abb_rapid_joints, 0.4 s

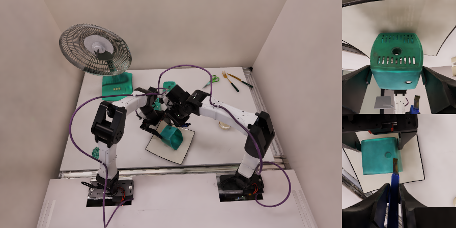R joints 49 99 88 -53 1 0, 254 -12 170, 29 33 -90, 76 -65 0, 13. L joints -27 115 84 -62 26 -80, 264 51 82, -25 -36 -90, 80 -60 1, 78. Camera -210 42 964, 55 -3 -84, -5 -100 0
T_ROB_R: MoveAbsJ [49.2,99.1,88.0,-53.2,0.6,0.1], vmax, fine, tool0;
T_ROB_R: g_MoveTo 13.1;
T_ROB_L: MoveAbsJ [-27.5,115.4,83.8,-62.1,26.1,-80.3], vmax, fine, tool0;
T_ROB_L: g_MoveTo 77.7;

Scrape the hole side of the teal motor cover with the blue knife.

T_ROB_R: MoveAbsJ [49.3,98.4,86.3,-53.2,0.7,0.1], vmax, fine, tool0;
T_ROB_R: g_MoveTo 0.0;
T_ROB_L: g_MoveTo 54.6;
